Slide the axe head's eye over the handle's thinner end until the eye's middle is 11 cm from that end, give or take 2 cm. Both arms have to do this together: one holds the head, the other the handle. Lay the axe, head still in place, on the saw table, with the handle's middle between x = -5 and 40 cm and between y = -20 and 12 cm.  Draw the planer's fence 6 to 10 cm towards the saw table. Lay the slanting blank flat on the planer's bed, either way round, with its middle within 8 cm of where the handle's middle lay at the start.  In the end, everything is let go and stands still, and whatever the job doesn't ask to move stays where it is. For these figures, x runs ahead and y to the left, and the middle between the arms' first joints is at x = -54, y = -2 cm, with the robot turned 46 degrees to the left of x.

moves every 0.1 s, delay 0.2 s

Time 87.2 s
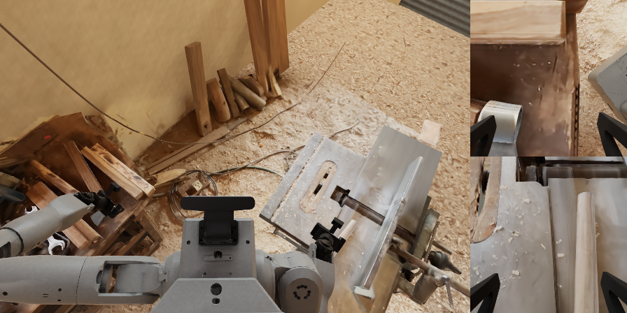C560 R616817334547571552577494437089e556789204 L362821369525592529577499436089e333694277

R509503488497503500500 L480501497502504499500
R509501492498502500500 L485500498502504499500
R508501492 L488500498501504498500
R507502492499502501500e507494495 L486500498501503499500
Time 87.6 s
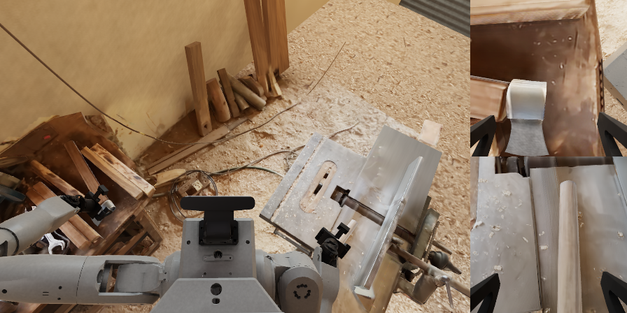C560 R620819329548574547574494433089e556787202 L352822367528591530573500432089e333692277

R507502492 L488500499502503499500
R506502494498502500500 L493500498501503499500
R505501496 L494500499
R504501497 L495499500501502499500
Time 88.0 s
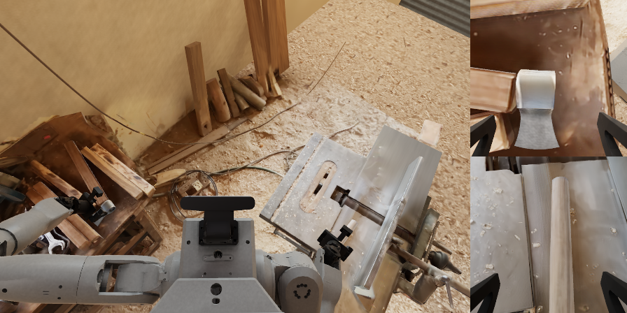C560 R622819326549575545573494432089e557785201 L347823366531590530570500429089e333692277

R504501497 L495499500
R504501497500501501500 L495499499501502499500
R503501496 L497499499
R502501498e506497498
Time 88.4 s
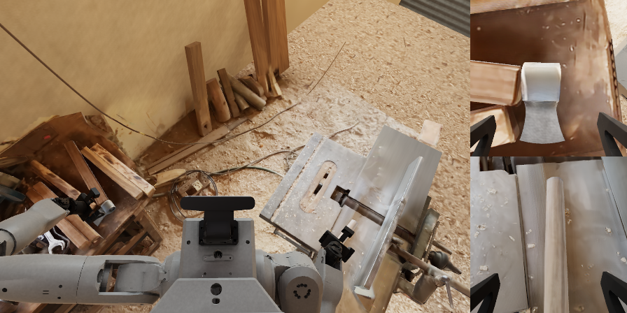C560 R624819325549575545572494431089e557785200 L343823366531590531569501428089e333692277

Re507497498 L502499500
L503498501
L503498501
L503498501
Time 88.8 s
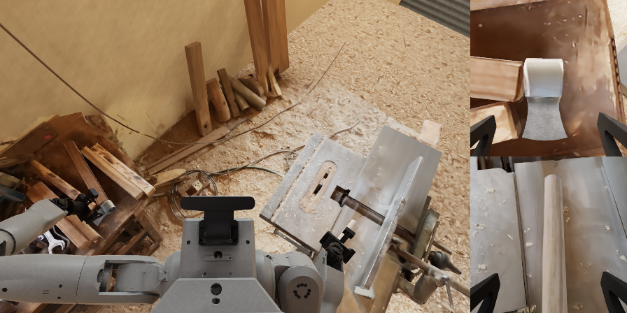C560 R624820324549575544572495431089e558785200 L342824365531590531569501428089e333692277

L504498501
L503498501
L502498501
hold
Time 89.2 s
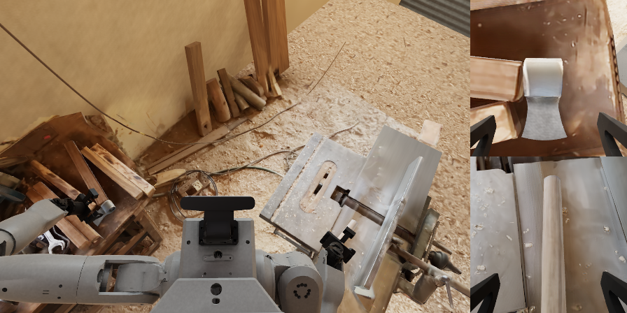C560 R624820324549575544572494430089e558784200 L342824365531590531569501427089e333693277

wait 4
R497511494497501502495 L499504501500502499469
R493521487494501505495 L498507501500504499469
R490528483493501507491 L496512502500502499482
R490528483493501507494 L499516501
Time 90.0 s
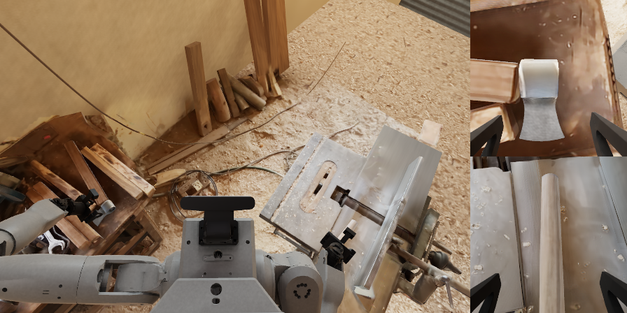C560 R624823323548577541571493430084e558784200 L342824365533590530566500425057e333694277

R491528483493502506491 L500523499
R491527484494501506495e500496496 L501527499
R493526490496501504493e505495495 L501527500
R497523493497500502500 L501525500
